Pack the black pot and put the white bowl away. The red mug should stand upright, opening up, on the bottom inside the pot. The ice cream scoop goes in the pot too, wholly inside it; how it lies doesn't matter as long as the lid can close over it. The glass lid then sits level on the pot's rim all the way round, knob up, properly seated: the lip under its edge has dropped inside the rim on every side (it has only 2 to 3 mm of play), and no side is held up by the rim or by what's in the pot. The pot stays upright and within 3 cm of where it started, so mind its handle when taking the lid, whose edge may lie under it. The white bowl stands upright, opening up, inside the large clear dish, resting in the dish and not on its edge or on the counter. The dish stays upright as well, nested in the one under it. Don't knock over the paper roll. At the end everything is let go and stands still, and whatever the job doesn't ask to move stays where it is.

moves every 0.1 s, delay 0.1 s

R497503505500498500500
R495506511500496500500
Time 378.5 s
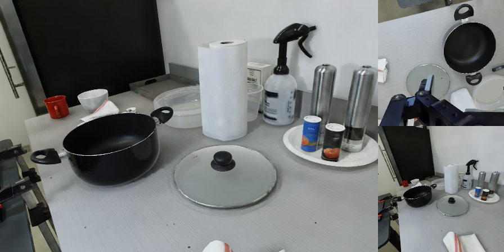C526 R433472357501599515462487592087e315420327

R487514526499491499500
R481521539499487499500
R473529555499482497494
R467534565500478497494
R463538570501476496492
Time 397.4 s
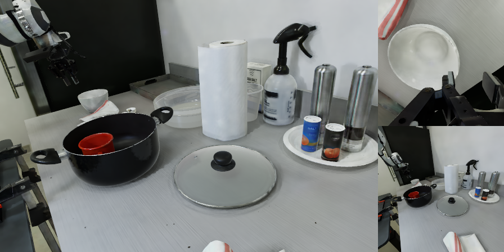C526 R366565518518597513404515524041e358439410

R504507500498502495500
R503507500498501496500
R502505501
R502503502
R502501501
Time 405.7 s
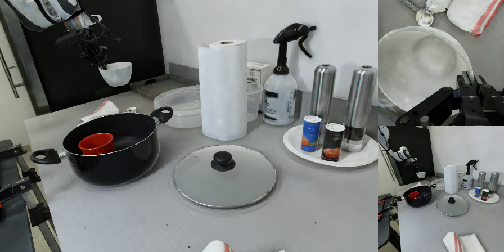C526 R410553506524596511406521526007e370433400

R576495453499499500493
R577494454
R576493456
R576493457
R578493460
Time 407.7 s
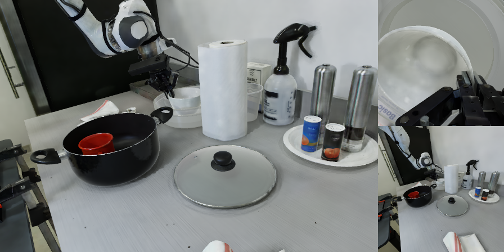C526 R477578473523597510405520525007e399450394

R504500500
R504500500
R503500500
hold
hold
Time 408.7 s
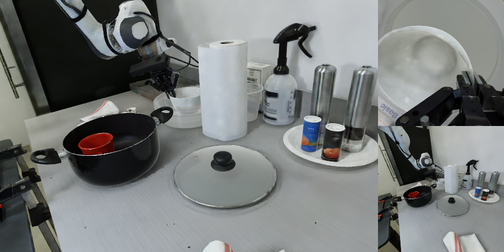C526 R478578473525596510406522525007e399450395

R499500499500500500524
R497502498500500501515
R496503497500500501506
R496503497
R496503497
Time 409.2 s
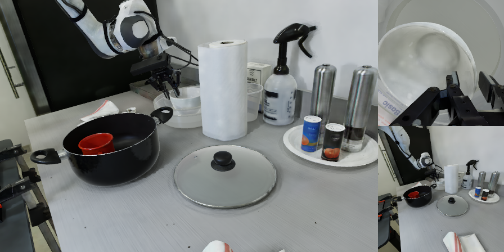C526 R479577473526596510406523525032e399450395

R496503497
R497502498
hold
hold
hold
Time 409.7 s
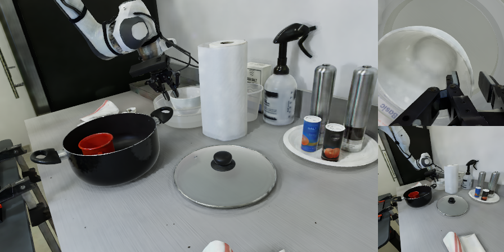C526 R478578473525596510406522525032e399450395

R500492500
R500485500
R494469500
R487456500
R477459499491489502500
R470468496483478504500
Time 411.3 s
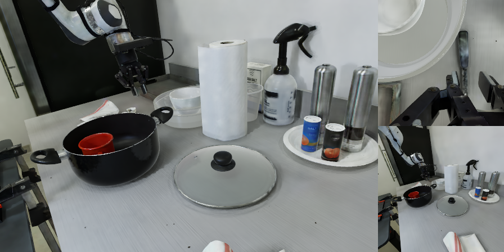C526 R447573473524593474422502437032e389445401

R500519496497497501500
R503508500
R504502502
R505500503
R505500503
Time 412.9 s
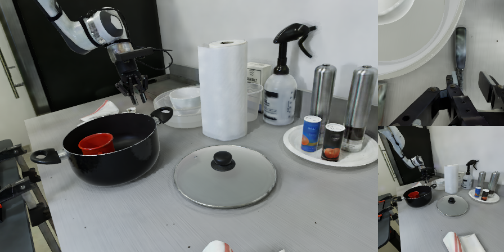C526 R447580472524593471425499434032e390449403

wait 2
R502506496
R504513494499500499500
R506523491
R507531490
R507533491
R507532493
R506525496
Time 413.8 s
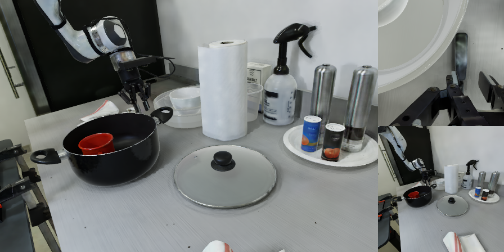C526 R449588468525592470426498433032e391453405

R505519498
R505515500
R504513500
R503509501
R502506501
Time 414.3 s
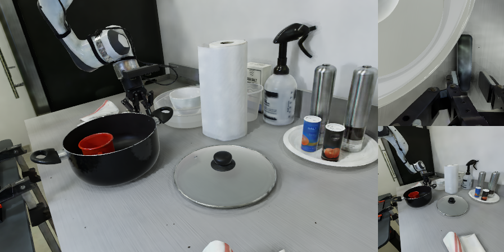C526 R450594466525592470426498433032e393457406

R501503502502502499468
R501502502502502499468
R500502502502502499471
R500502501501501499481
R499502501501501499484
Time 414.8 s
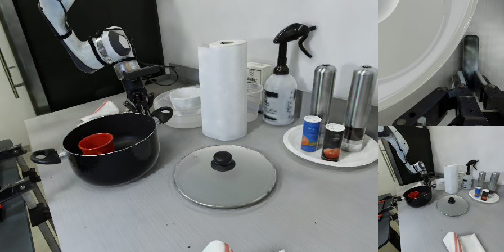C526 R451595466525592470426499433016e393457406

R499502500501501500484
R498502500501501500484
R498502500
R498502500
R498502500
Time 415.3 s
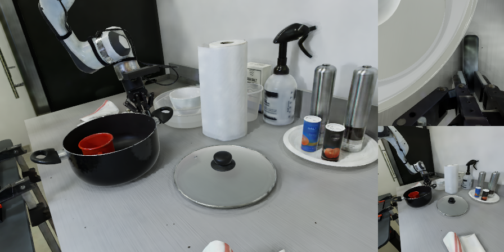C526 R451595467526592470425500434016e393457406

R498502500
R498495501500501501490
R498488502500503501490
R496472501500505501490
R494455500500506501490
R490437494500505502490
R486424486498504502490
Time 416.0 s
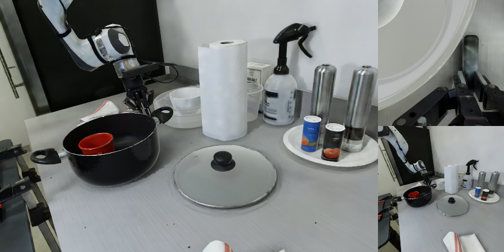C526 R451592469526592471423502436016e393455405

R484431481497502502490
R483442479497501502490
R485461480497500503490
R487476483497500504490
R490484485496500504490
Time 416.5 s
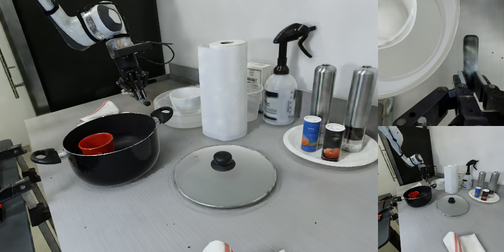C526 R449575467526592472422504438016e389444400

R492488488497500504490
R493487490497500503490
R493486491497500503490
R495486493497500502490
R496489495
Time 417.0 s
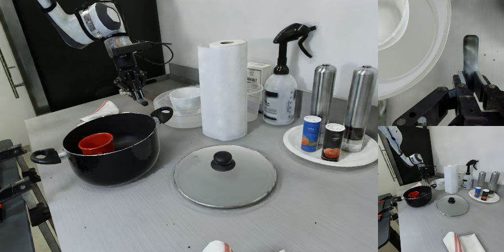C526 R448573465524592470421501438016e388442399

R498494497
R499499498
R500502499
R501503500
R501502501
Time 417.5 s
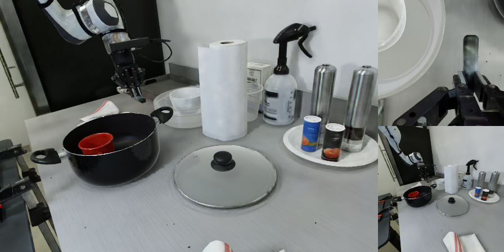C526 R447571464523592469422499438016e387440397

R502502502
R502502502
R502502502
R502502502
R502502502
R502502502
R502498497501499500490
R503494491500498500490
R505484474500495501490
R506474458499493502490
R507467437499490502490
R507464422499488502490
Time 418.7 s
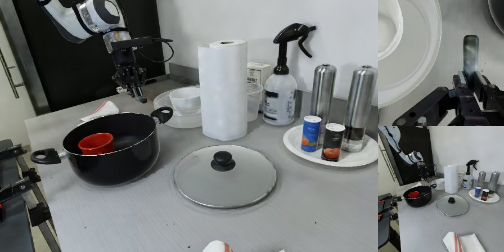C526 R449568457522592468424496436016e387437394

R505471410499486502490
R504478404498485502490
R503486402498485502490
R502490404499485502490
R501494412499485501490
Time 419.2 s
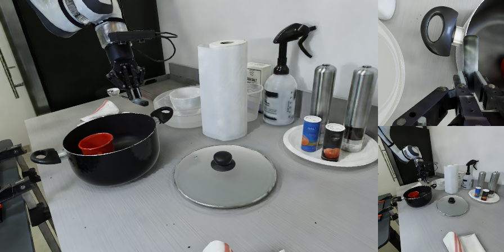C526 R454561425522592467434490426016e383425378

R500497420499485501490
R497512442500488501490
R496526461501491500490
R495539481501494500490
R496548494501496499490
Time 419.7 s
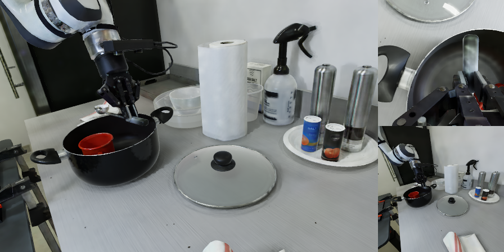C526 R456565399524592468444486418015e381421368

R498545502
R500539505
R504530506
R507524507
R507521507
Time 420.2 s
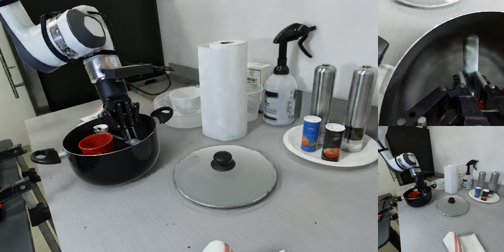C526 R453580397524592468446485417015e389426372

R506521506
R505520506
R504519506
R504514506
R504508505
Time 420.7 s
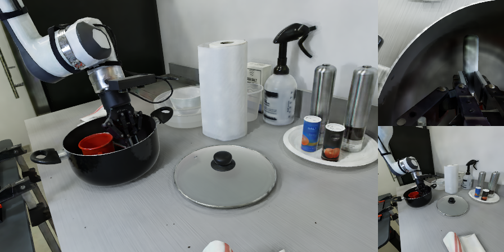C526 R454586397524592468446485417015e393430375

R504504505
R504501505
R503501505
R503501505
R502501504
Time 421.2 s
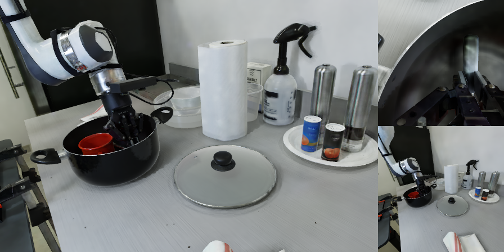C526 R455588398525592469446486417015e394431376

R501501502
hold
hold
hold
hold
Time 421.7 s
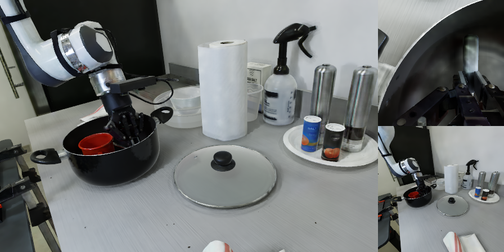C526 R455588399526592469446487417015e394432377

R500500500500500501514
R500500500500500501512
R500500500500500501512
R499500500500500501505
hold
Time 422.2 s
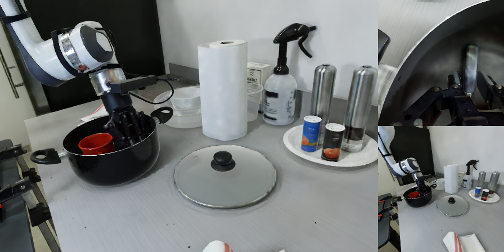C526 R455588399526592470446488417028e394432377

hold
hold
hold
hold
hold
hold
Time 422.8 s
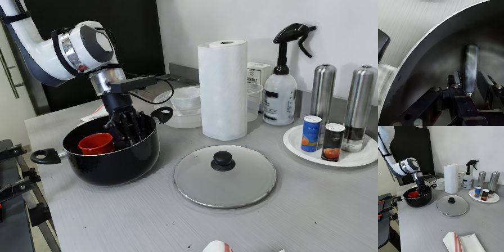C526 R455588399526592470446487417028e394432377

R499494499
R499488499
R499468499
R500449499
R503430495
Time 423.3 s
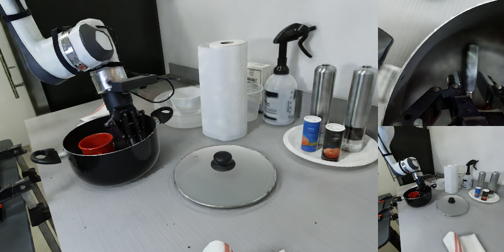C526 R456586400524592471446488417028e393430375

R505417490
R517425482503513499508
R527438476508525500508
R544458469512536502515
R558474466515542503509
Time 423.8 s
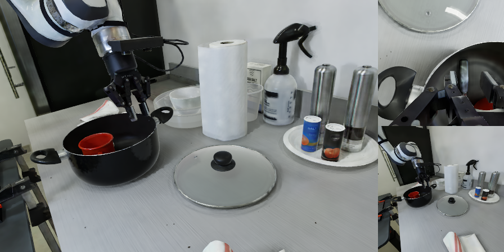C526 R463562397520594473434493425037e383421366

R570483467516545503516
R576489469516546503509
R578495472516546504516
R578498475516546505509
R569509480513539505511
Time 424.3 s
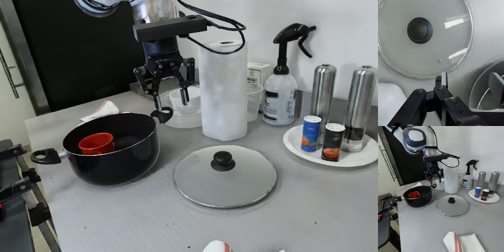C526 R488553383505599490404503474060e390424360

R561519484510533504500
R548533490505522503500
R539542494502513503500
R528540498500507503500
R521533500499504502500
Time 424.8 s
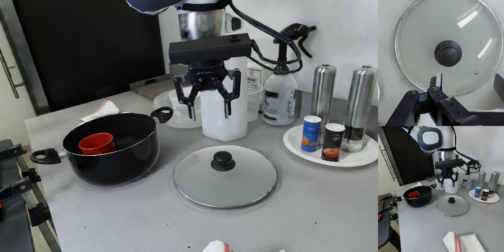C526 R507561375501600501400501506068e405436358

R514519501498503501500
R509508502
R506500501
R504497501
R502498501
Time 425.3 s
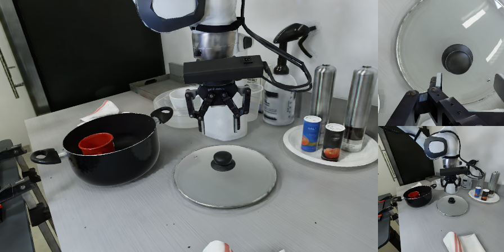C526 R511568375500600501400500507068e410442358

hold
hold
hold
hold
hold
